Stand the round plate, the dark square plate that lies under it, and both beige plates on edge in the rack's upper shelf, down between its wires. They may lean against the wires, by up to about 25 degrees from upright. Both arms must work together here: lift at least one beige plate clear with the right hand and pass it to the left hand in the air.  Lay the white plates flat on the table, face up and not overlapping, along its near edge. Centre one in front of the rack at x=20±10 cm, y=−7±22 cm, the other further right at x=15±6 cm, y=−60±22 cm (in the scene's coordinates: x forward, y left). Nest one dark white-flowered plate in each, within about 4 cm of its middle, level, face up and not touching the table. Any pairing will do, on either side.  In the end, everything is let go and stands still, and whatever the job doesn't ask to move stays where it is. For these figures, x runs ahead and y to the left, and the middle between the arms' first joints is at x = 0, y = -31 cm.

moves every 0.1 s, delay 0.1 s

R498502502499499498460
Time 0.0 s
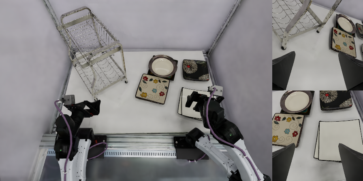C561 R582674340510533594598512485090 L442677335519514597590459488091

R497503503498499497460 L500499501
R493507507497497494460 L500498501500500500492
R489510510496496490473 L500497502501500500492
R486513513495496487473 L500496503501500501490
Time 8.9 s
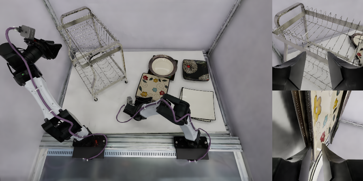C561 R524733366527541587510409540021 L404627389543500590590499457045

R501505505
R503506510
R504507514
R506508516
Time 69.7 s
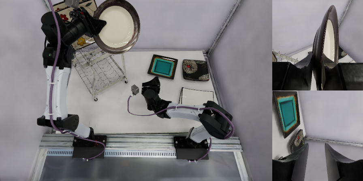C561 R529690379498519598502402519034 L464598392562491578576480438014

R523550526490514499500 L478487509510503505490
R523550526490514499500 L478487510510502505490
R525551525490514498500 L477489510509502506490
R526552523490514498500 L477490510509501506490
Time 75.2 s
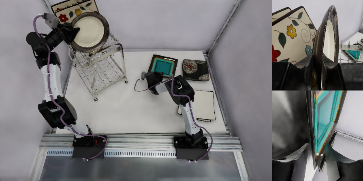C561 R549736420528542586510409541034 L428621409565482574576516437014

R495501509500496501467 L503506492504500502525
R495501509500497501467 L503501492504500502525
R495500508501497501479 L502501494502500501522
R495496509501497501495 L500513499496501499500
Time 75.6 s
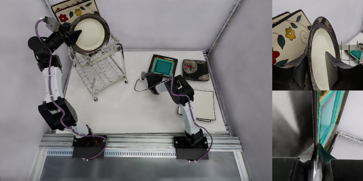C561 R549738421528543586511410542006 L429618406565477572576524440037

R496496508501497501495 L498526507491501497500
R496496507501497501495 L497531510488501496500
R496497505 L497532510487501496500
R496494503 L494530505488501496500
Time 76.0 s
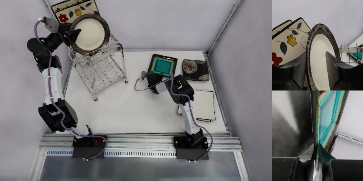C561 R549737422526543586511410542006 L429617405565475572576527441038

R496492502 L491526499490501497500
R496482500505499499495 L483522487493501498500
R496472499508499498495 L478516475496502499500
R497472499508500498495 L485506474499503501500
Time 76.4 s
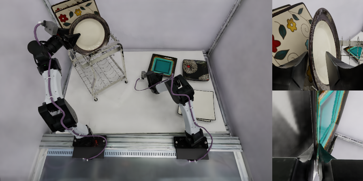C561 R548737423525543587510410542006 L424625405562479575578518440038

R497458495513499499495 L489499468502504502500
R494444490517498500495 L492495464503505504500
R493437488519497500495 L492498464503505503500
R488425486522496502495 L495497466501504502507
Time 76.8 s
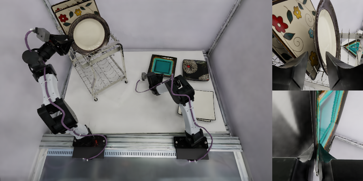C561 R549736419524541588503409542006 L415628396561479576579516441038

R488428493522498504495 L505496476500505502507
R487420492525497507495 L510495476499505501506
R490426497523499508496 L510495481499504501500
R490416492526499510495 L507497478498503500500
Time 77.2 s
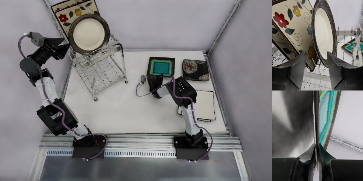C561 R547733415519539590497409541006 L414627391563479575578516439044

R492416498527501512495 L506498484498502500500
R493419501527502513495 L505499488
R494425505526503513495 L505499493
R493419498527501513495 L514497489496502499500
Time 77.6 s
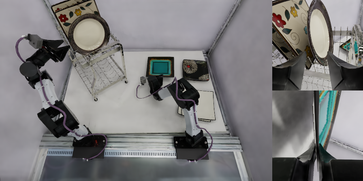C561 R545728413515536592495407537006 L415626388564479574577516438045

R494423496525502513495 L514498490496502499500
R495425497525502513495 L513498491497502499500
R494426503525503514495 L508499495
R493418496527501514495 L514501494495502497500
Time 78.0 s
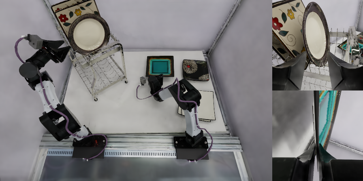C561 R544725412512535593494407535006 L417625385564479574577515438045

R495422495526501514495 L513503496494502497500
R495423496525502514495 L512501496495502497500
R495426501525503515495 L508499498
R493418495527501515495 L514499495495502497500
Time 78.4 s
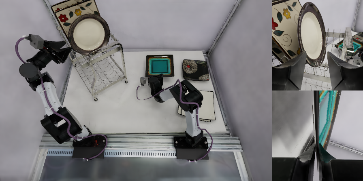C561 R544722410510532594494406533006 L420624383564480574577511437045

R494421495526501514495 L513500496495502497500
R495422495526501514495 L513499496497501498500
R495426499525502515495 L508500498
R498431500524503515495 L504503501
